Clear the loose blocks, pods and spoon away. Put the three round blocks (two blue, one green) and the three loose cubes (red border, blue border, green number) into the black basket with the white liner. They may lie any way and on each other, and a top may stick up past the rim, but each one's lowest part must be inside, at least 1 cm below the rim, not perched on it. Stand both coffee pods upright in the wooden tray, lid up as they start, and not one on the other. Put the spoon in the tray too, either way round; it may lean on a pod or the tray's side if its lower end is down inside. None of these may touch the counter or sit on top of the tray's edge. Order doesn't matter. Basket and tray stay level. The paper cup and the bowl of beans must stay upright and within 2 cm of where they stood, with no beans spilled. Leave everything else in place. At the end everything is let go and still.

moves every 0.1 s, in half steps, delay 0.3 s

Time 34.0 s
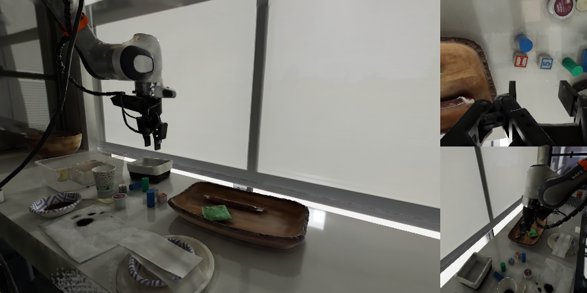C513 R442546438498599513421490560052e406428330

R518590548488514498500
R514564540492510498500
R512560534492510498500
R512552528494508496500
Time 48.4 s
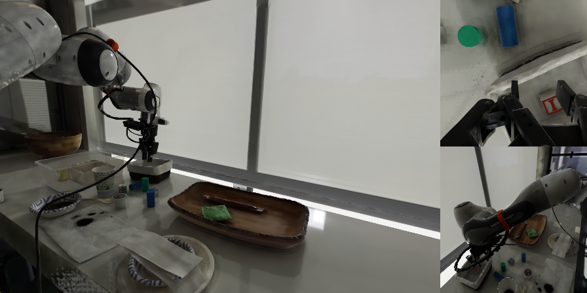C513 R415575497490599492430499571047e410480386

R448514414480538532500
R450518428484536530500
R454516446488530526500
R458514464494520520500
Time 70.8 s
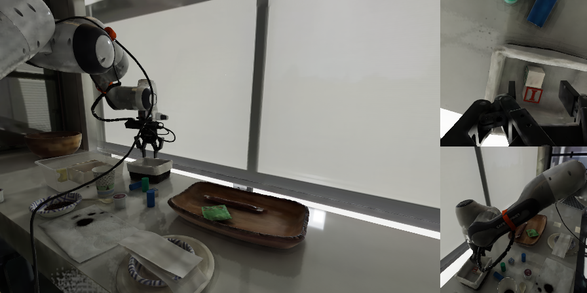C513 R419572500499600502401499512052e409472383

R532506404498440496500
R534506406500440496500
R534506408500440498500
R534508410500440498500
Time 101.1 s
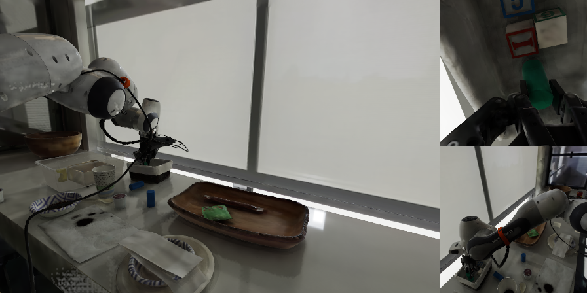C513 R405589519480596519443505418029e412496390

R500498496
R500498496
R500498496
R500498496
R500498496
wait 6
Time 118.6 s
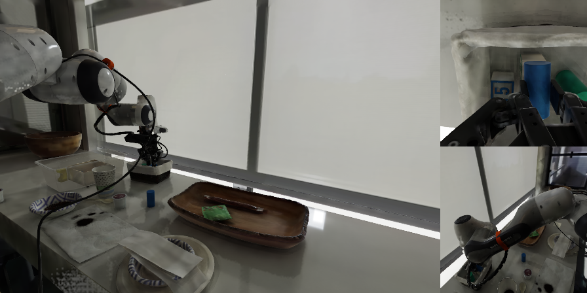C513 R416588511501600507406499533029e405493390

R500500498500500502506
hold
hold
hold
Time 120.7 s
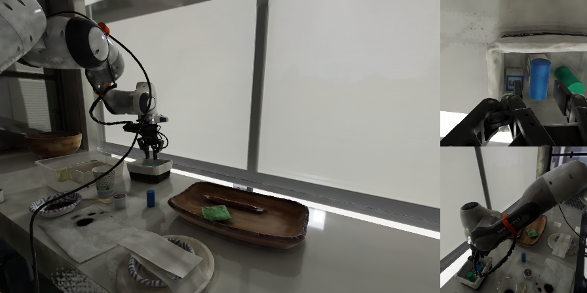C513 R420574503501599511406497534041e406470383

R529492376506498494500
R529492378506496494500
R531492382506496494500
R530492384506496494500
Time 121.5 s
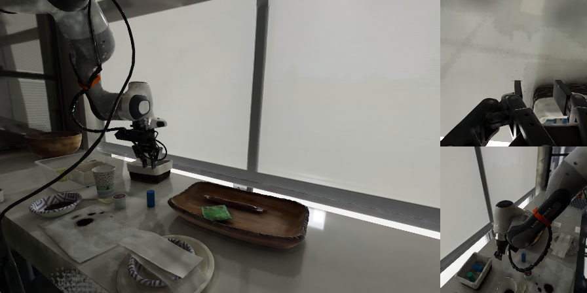C513 R427576472503599515406498534041e407447366

R530492396508496494500
R522490426506496494500
R522490434506496494500
R522490442506496494500
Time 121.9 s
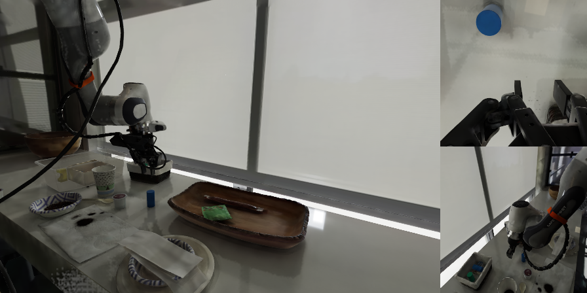C513 R430577458505598518406498535041e407441358

R522492446506496496500
R520490458504496496500
R520492466504498496500
R518492476504498496500
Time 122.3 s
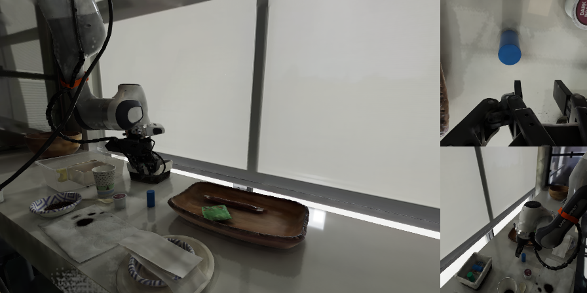C513 R432578448506598520406499534041e407438353

R518494480504496496500
R518496482504496496500
R518494484504496496500
R518494486504498496500
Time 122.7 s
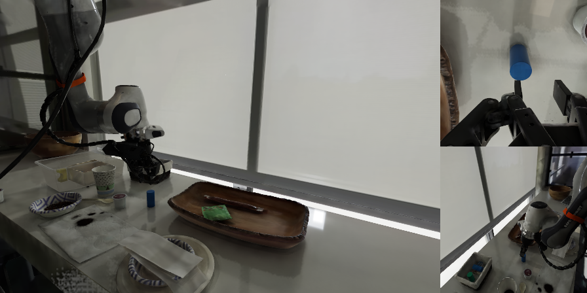C513 R434580442506598520406499535041e408437351

R516494486504498496500
R516492488504496496500
R516490494504496496500
R514486498
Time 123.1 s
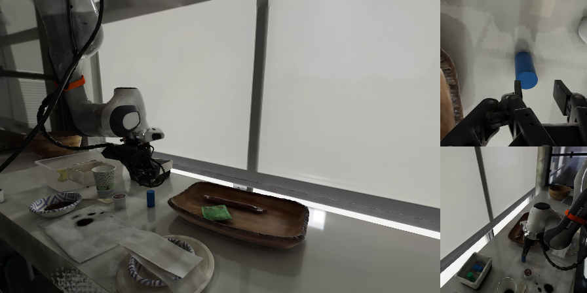C513 R434581439507598521406499535041e408436351

R514484502
R512484504
R514484504
R512486502
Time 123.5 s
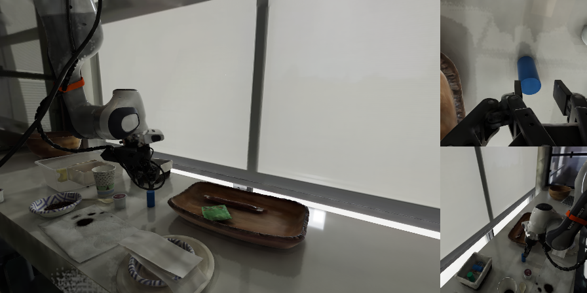C513 R435582437507597521406499534041e408436351

R508490500
R504496500
hold
hold
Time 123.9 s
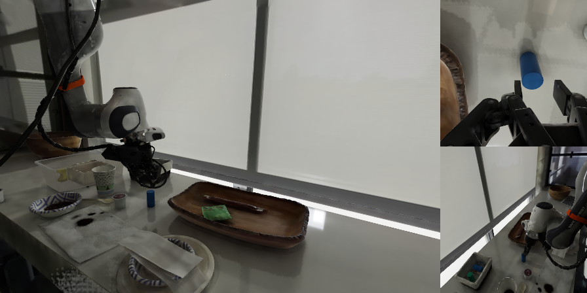C513 R436580438508597523406500533041e408436350

hold
R500522504500500502521
R502536508500500502521
R502544510500502502518
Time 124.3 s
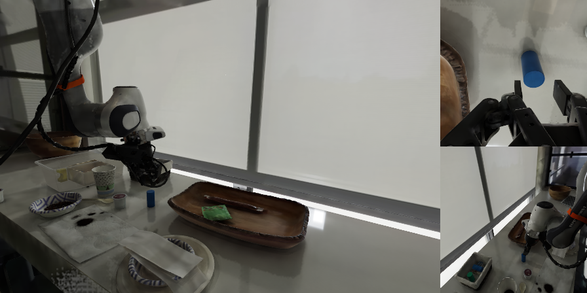C513 R436580438508597523406500533041e408436349

R500550514500502502508
R500550518
R500544522
R502538524
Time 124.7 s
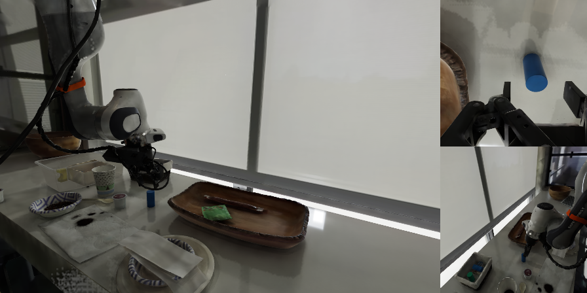C513 R437582437508597523405500533062e409436351

R502536526
R502534524
R500534524
R500530522
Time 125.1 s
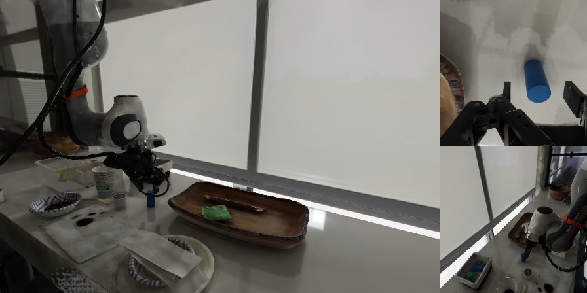C513 R437587437508597523405501532062e410439354

R500524520
R500520520
R500516518
R498514518
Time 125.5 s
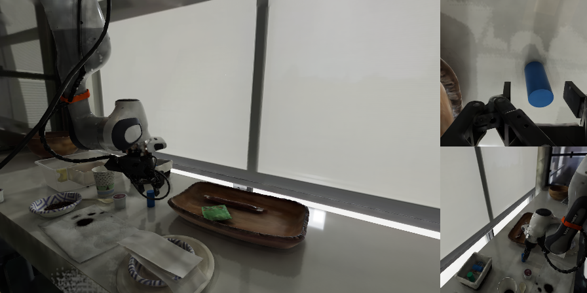C513 R437589438508597523405501532062e411441357

R498512514
R500510510
R500506506
hold
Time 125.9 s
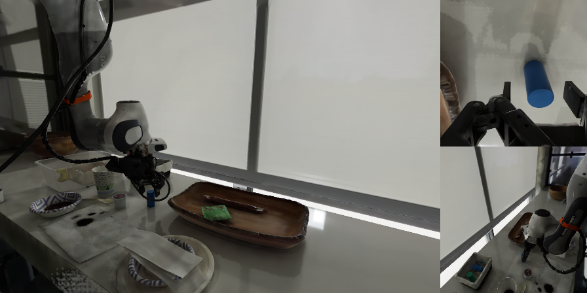C513 R437591439508597523406500533062e411442358

hold
hold
R500496498
R500496498
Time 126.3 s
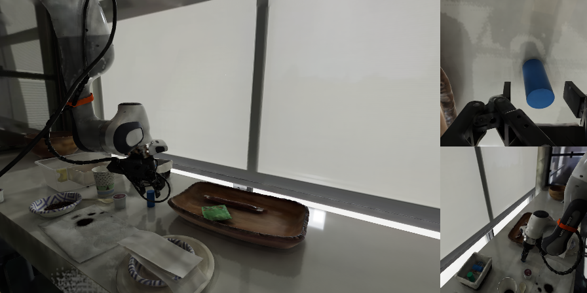C513 R437592441508597523406499533062e411443360

R500498496
R500498498
R498498498
R498498498
R498498498
R498498498
R498498496
R498498498
R498498496
R498498496
R500498496
R500498496
R500496498
R500496498
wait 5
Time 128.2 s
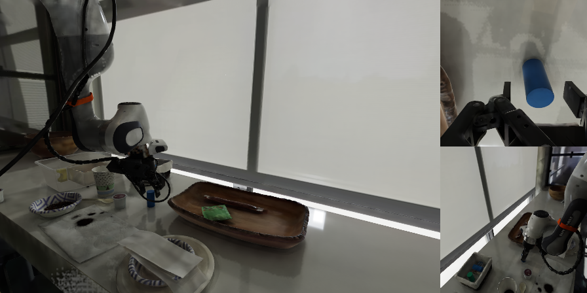C513 R437592441508597523406499533062e411443359

R500502500500500500460
R500502500500500500460
R500502500500500500460
R500500500500500500460
R500500500500500500461
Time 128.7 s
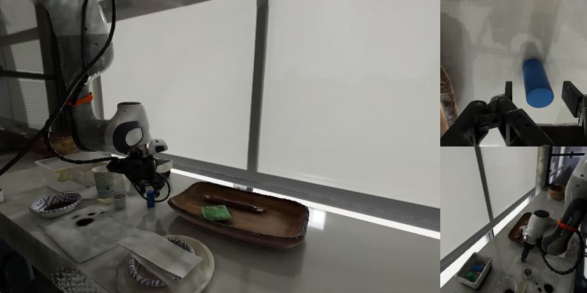C513 R437591440508597523406499533054e411443359

R500500500500500500470
R500500500500500500471
R500500500500500500471
R498476500
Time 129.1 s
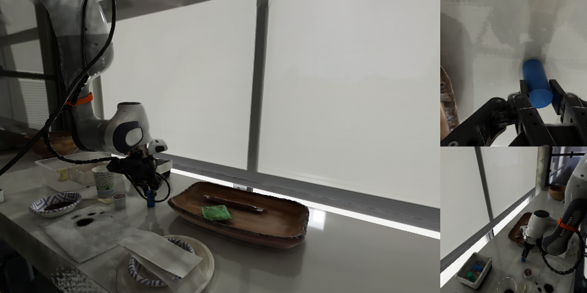C513 R437591440508597523406499533029e411442359

R496452500
R490426518500484500490
R486410530498468500490
R484412548496460500490
R488422562496456500490
R492438576498456500490
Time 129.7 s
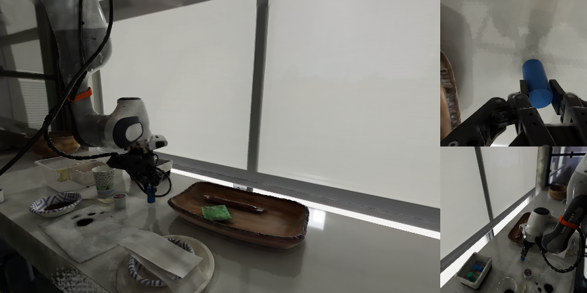C513 R437586442507597524404500530029e411440356

R492454584498456500490
R492466590496456502490
R492476596496456502490
R494484602496456502490
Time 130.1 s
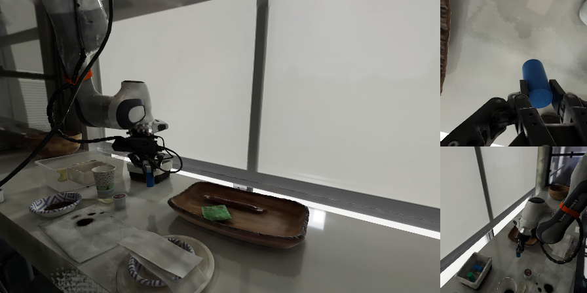C513 R434574450502597525400500508029e411437351

R494490606498456502490
R496494610498456504490
R496494610498456504490
R496494612498456504490
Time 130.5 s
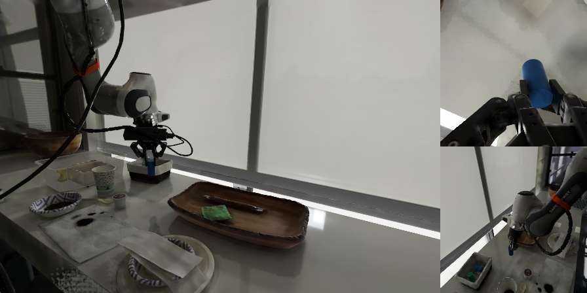C513 R432567462498597525401501485029e413438353

R496492612498458504490
R496494614496458502490
R498496614496456502490
R500504616498456500490
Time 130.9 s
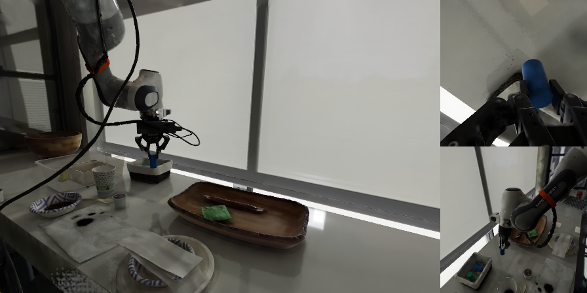C513 R430563475492597523407501462029e417444359

R504510616498456500490
R504524616498456500490
R506536616498456500490
R506556610498456498490
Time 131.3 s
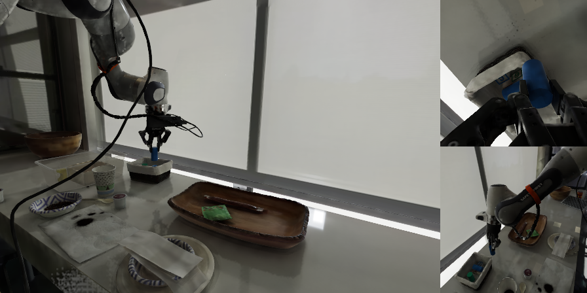C513 R428559488486597521418500443029e420451366

R506574602498458498490
R508590582498468498490
R510594566498480498490
R514588548498490498490
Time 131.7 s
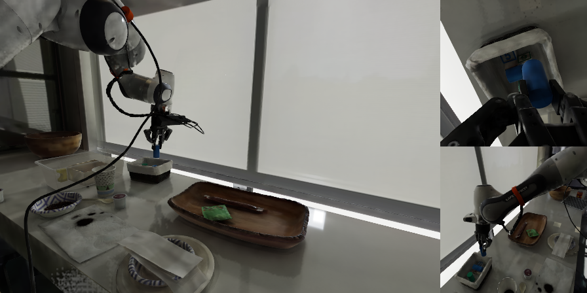C513 R426561501481597516434500425029e422465376

R514564534498496496490
R514552524
R512542516
R512540510
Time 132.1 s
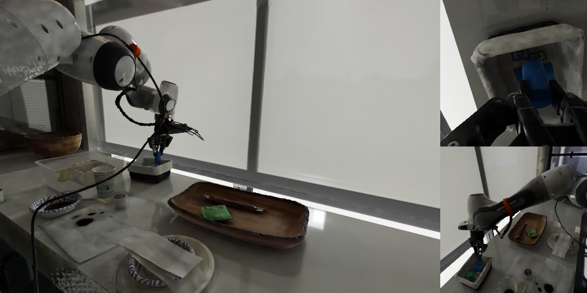C513 R426571509478597514443499418029e422480383

R512540508498500494490
R512542506498500494490
R512542506498500494490
R512542506498500494490
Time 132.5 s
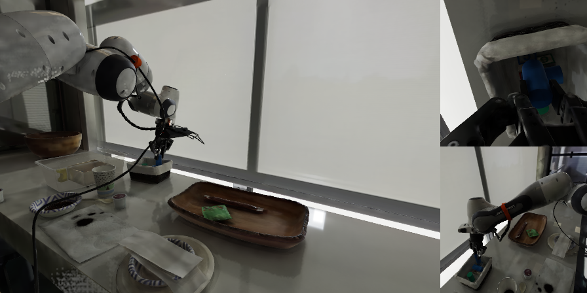C513 R426575511477596514443499418029e422486385

R512542508498500494490
R512536508498502494490
R512530508500502494490
R512526508500502494490
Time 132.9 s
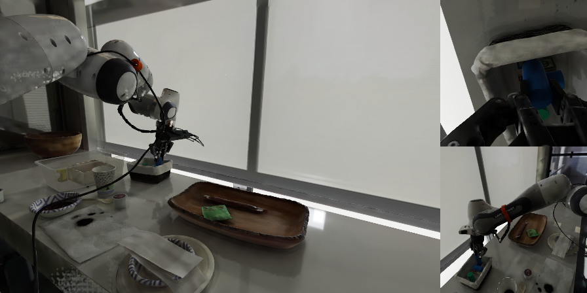C513 R426578510477596514444498417029e422487386

R512522508500502492490
R512522508500502492490
R512522508500502492490
R510520508500502494490
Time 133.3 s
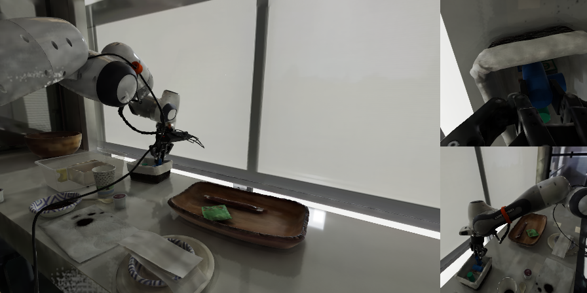C513 R426580510477596513444498417029e422489386

R508516506
R504508506
R502502504
hold
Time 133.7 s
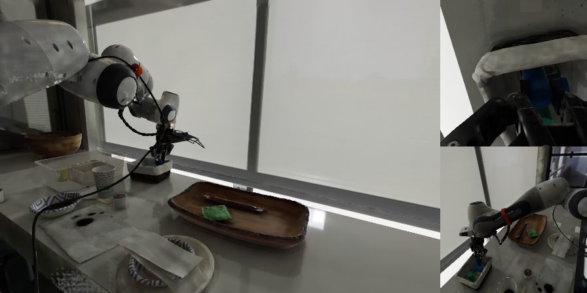C513 R427582511479597513445499417029e422490386

hold
R500500496
R500500496
R500500496
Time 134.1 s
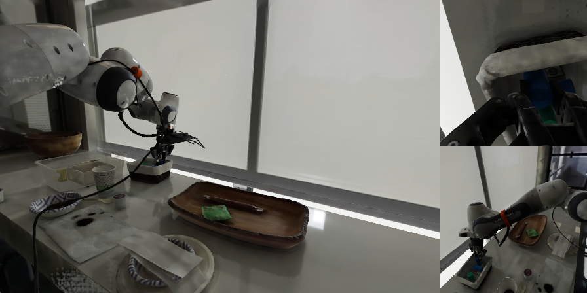C513 R427582512480597514444500417029e421492387

R500500496
R500500496
R500500496
R500500496
R500500496
R500500496
R500500496
R500500496
R500500496
R500500496
R500500496498500500520
R500500496498500500520
R500500496498500500520
R500498500500500500512
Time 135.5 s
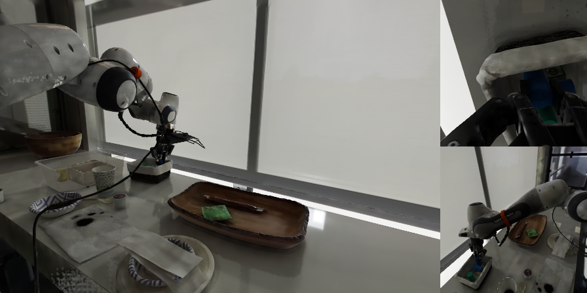C513 R427582512480597514443500418029e421492387

R498496502
R498496502
R498496502
R498496502
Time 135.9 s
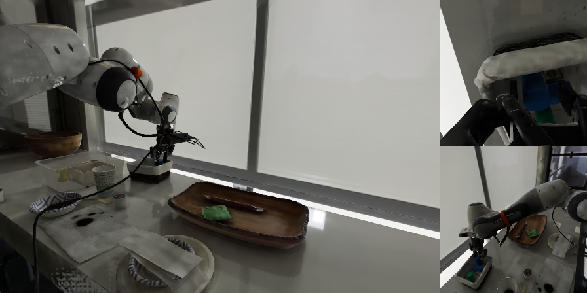C513 R427583511480597513443499418049e421492387

R498496502
R498496502
R498496502
R498496502
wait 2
R498474500
R500448500
R488422488
R478404474
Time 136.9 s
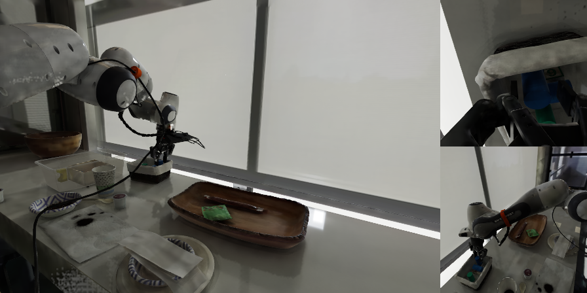C513 R427582511480597513443500418048e421491387

R458418450494500500500
R444436430492498498500
R434464416490498498500
R430484410492500498500
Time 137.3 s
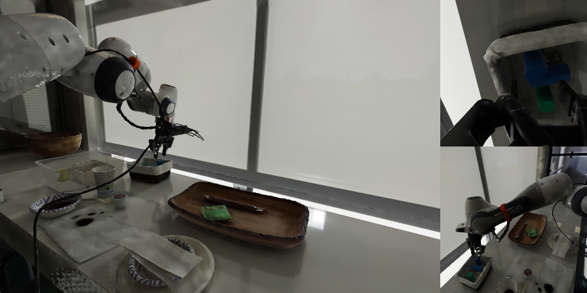C513 R426572513481597516443502418048e420485385

R430496408494500498500
R430502408
R430500408496502496500
R430498410
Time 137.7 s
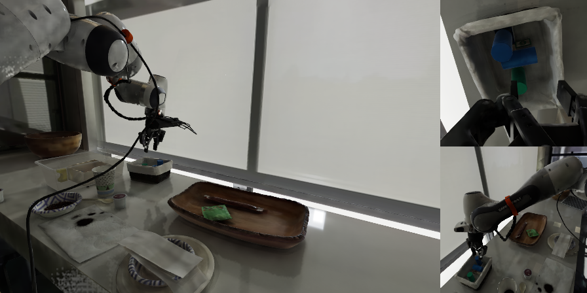C513 R416565505482598512444500417048e418471380

R432496412
R432494414498502496500
R432494416
R430494420498502496500
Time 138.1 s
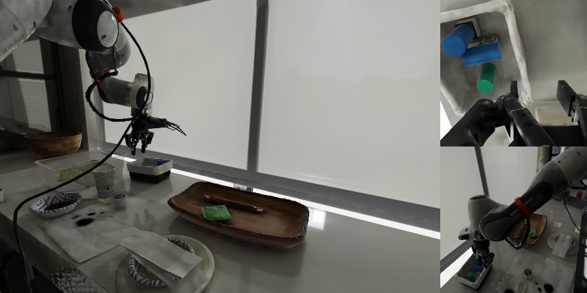C513 R405566494483598510444499417048e415460375

R430492422
R430492424500500496500
R432492426500500496500
R432492426500502496500
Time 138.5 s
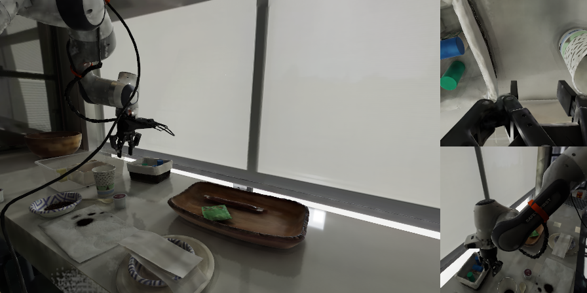C513 R394566482485599509444499417048e411451369

R432492428500502496500
R432492430
R432492432500502496500
R432492432500500496500
